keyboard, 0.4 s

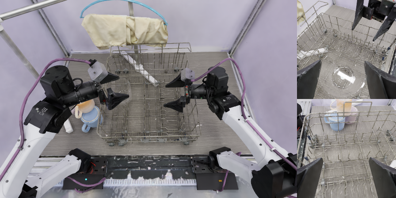R 70 581 351, -98 14 13, 12 -7 99, 87. L -107 486 331, 86 16 48, 48 8 -88, 82. Camera 856, -1 87 50, 100 1 0

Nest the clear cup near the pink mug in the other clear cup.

R> r2 w1 L> a54 r12 w18 q13 x41
